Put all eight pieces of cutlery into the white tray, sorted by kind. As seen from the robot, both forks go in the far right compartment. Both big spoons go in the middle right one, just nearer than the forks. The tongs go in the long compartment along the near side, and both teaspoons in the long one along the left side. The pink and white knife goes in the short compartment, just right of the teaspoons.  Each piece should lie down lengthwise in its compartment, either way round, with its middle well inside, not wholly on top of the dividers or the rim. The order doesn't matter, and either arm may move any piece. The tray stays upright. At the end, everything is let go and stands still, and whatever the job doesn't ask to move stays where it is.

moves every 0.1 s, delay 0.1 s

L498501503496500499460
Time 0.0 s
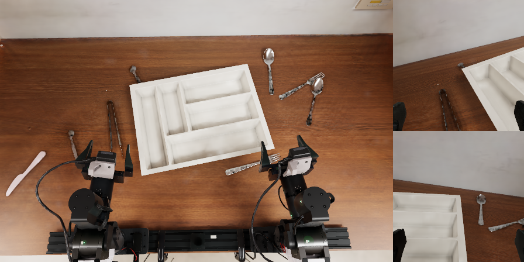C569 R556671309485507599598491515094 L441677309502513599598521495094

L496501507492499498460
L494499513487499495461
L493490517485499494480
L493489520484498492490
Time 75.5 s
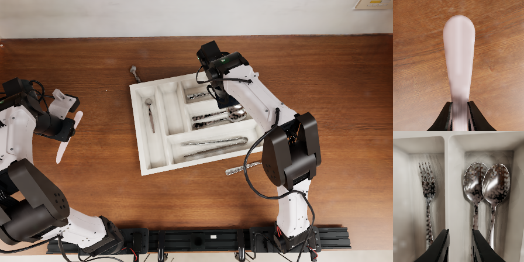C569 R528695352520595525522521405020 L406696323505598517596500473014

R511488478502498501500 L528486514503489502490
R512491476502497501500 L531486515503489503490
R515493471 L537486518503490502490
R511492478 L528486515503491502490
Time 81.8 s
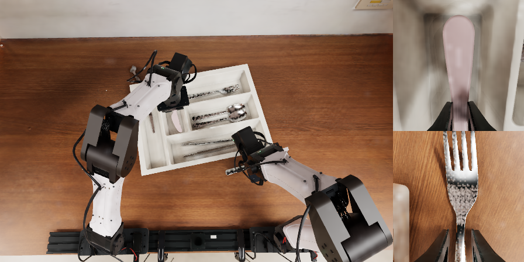C569 R550720304519595524529518406020 L480715353497599517597499522014

R500505497 L498515493497500501490
R501505497 L498514493497500501490
R500503498 L498512494497500501490
L499509496
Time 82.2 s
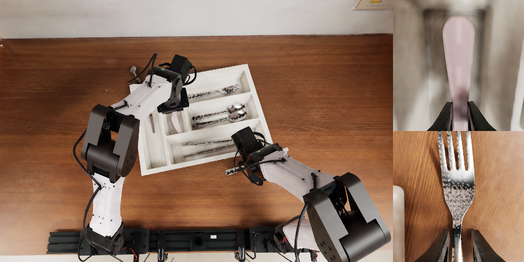C569 R551721304520595523528517406020 L479717353496599516597500522014

L499507496
L499505496
L500503496
L500502497
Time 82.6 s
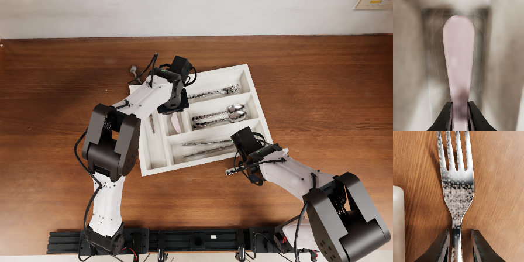C569 R551721304521595523528517405020 L479718352496599515597501523014

L500502498
L501501498
L501501499
hold
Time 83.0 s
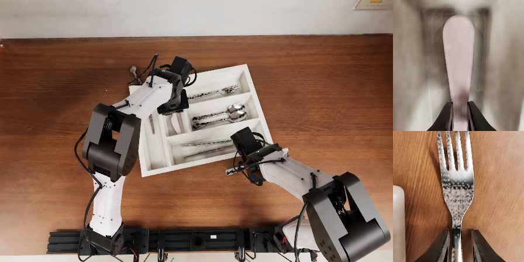C569 R551721304521595523528517405020 L479719352495599515597501523013

hold
hold
hold
hold
R500501499499499500479 L500499500500500500514
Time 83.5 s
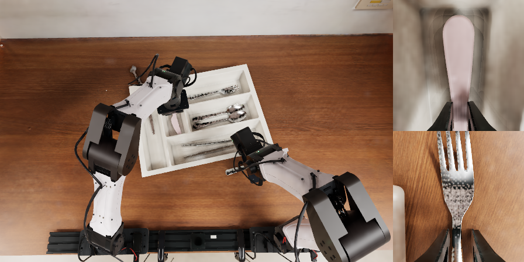C569 R551721304521595523528517405020 L479719352495599514597501523013

R500501499499499500479 L500498500500500500514
R499500500500499501491 L500498501500500500511
R499500500500500501491 L501497502
R499500500500500501491 L501497503
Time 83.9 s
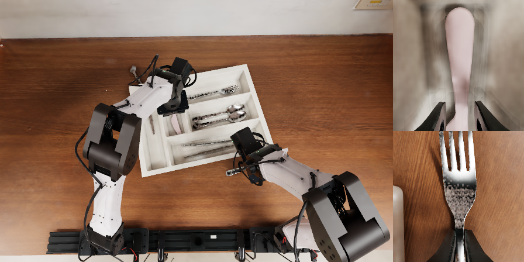C569 R551721304521595523528517405009 L479719351495599513597502523026

L501497503
L501497503
L501497503
L501497503
L501497503
L501497503
L501498502
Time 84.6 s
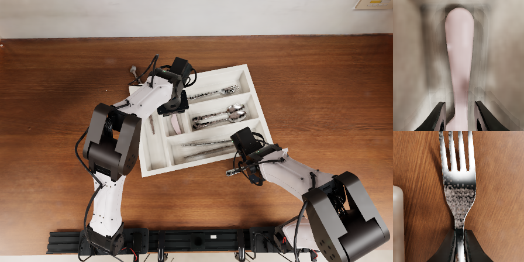C569 R551722304521595523528517405009 L479719352495599513597502523026

L500499501
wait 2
R498497489 L502492505503500499500
R497493479 L503484509504500498500
R492472488504500502491 L504469512506500498500
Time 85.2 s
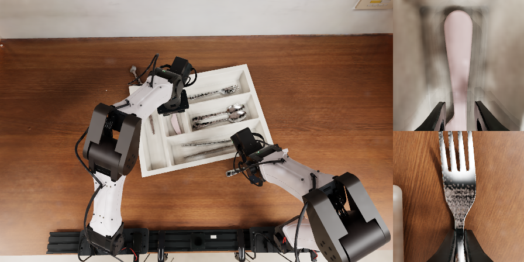C569 R550721302520595523528517406009 L479719352495599514597501523026

R488451507508501504491 L506455514508500497500
R488432520510502504491 L501446513508498498500
R488421525511502504491 L498437512509496498500
R486437532509502503491 L492440516510495498500
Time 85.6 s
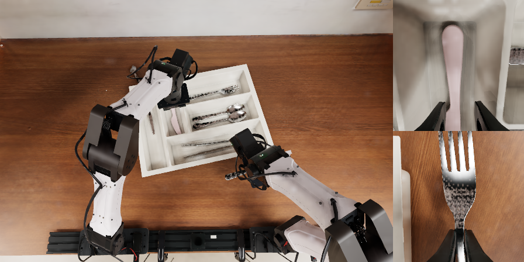C569 R548709299518596523528517406009 L480711354496599515597501523026

R483455541509502502491 L486448520511494498500
R483470544506502500491 L479458520509494499500
R491480531503502499491 L478469515507494500500
R491484533503502499491 L474474518507494501500
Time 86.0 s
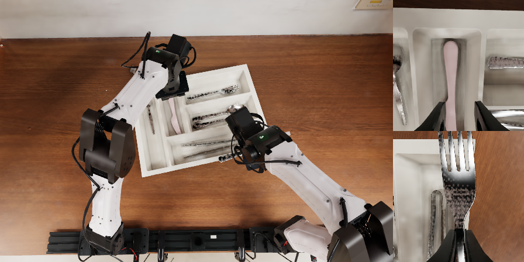C569 R542696310515595528527524407009 L479699359497598520597497525026

R489485537503502499491 L472478520507494501500
R487486545503503499491 L469478523507494502500
R491487536503502499491 L471485519505495502500
R491488537503502499491 L470493518503496503500
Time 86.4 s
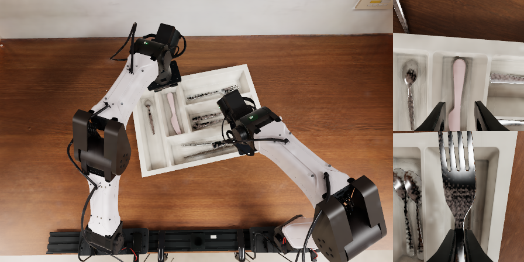C569 R538695321515595528526524406009 L473693364498597526595494530026

R490489540503502498491 L469501518502496504500
R487490546503502498492 L466504520501495504500
R492491536503502498492 L470504515501496504500
R493492536502502498491 L470505516501496504500
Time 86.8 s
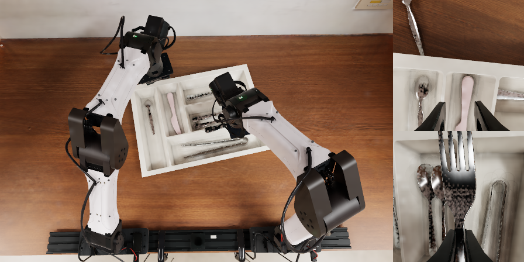C569 R532694332515595529524525406009 L467692370496596528594494534026

R492492540502503497492 L469506517501496504500
R489494547502503497491 L466508519501495504500
R493495537502502498492 L469508514500496504500
R494495537502503498492 L469509514500496504500
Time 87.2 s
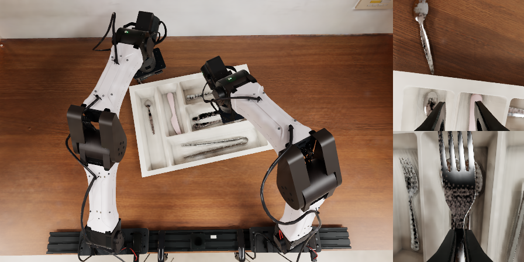C569 R528695344516595528524524406009 L460694375495596529593494537026

R493494539502503497492 L469508515501496503500
R490496544502503497492 L466510517501495503500
R494497536502503497492 L469509514500496503500
R496497532502503498492 L473510512500497503500
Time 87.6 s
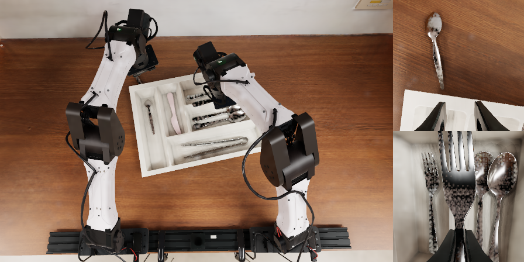C569 R523696354517595526523522405009 L454696380493595529591494541026

R498495529503503498492 L477509510500497503500
R499495529503503498492 L479508509500497503500
R500496524502503497492 L479507508500497503500
R501496521502503497492 L479507506500497503500
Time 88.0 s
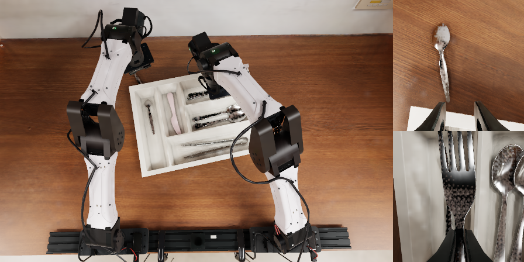C569 R520697362517595526522522405009 L450698383492595529590495542026

R503496518503503498492 L480506505500498503500
R504495516503503498492 L481506505500498503500
R505495514502503497492 L482505505500498503500
R504496515502503497492 L483505505500498502500
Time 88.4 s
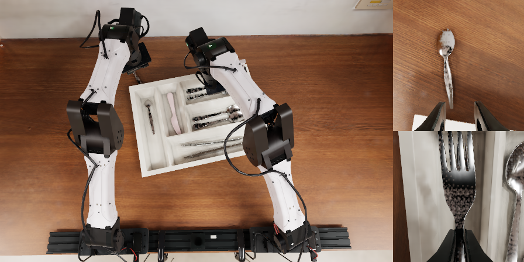C569 R518698366517595526522522405009 L448700384492595529590495543026

R504497515502503497492 L483505505500497502500
R506497512503503498492 L484505503500497502500
R507496510503503498492 L485504502500498502500
R509494507502503497492 L487504501499498502500
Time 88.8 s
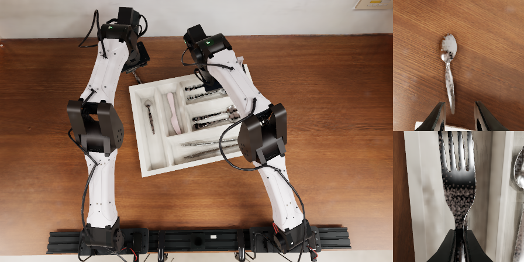C569 R517698368518595525522521405009 L446700385491595529590495544026

R508494507502502497492 L487504501499498502500
R508496506502502497492 L487504501500498502500
R509496506502502497492 L487504500
R508497505502502497492 L489504500
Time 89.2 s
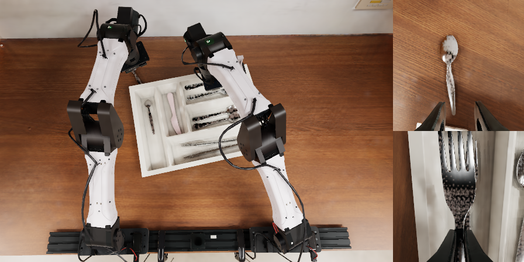C569 R517698369518595526521522405009 L446701386491595530589494544026

R507497504502502498492 L493503497
R504498502 L497501498
L500501498
hold
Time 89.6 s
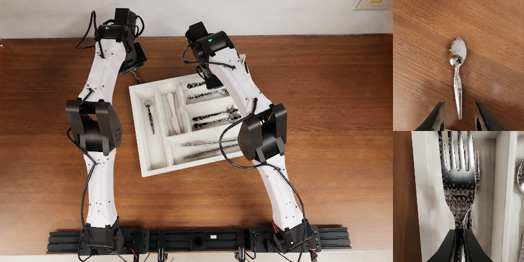C569 R519697370520594526520523405009 L443702386489595529589496546026

L500497501
L501497501
L501497501
L501497501
L501497501
L501497500
L501497500
L501498500
L501498500
L500498500
L500497500
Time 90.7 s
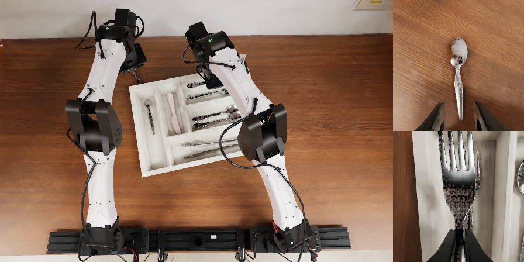C569 R519697370520594526520522405009 L443702386489595529589497546026

L500497500
L500497500
L500497500
L501497500
L501497500
L500497500
L500497500
L500497500
R499513501498499499492 L499512504500500502508
R499527501496499498492 L498526509499499503508
R498537502495499498492 L497537510498499505500
R499538502494499498492 L497539508497499504500
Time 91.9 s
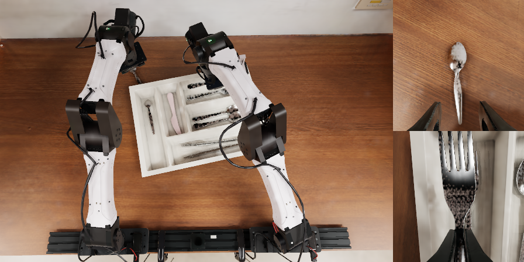C569 R519698370521594526520522405009 L443702387488595530589496546034

R499539500495499498492 L498546504496499503500
R499533501497499499492 L500543501496500502500
R499529501 L500544497495500501500
R500525500 L501544494493500501500
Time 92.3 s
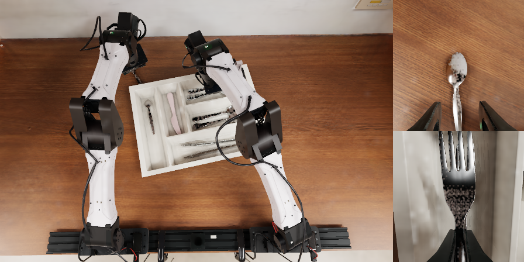C569 R519707370522595523520518404009 L442707390486593533589497546034

R500523500 L501541495494500501500
R500520500 L501539495494500501500
R500519500 L500541494493500501500
R500518500 L501541494493500501500
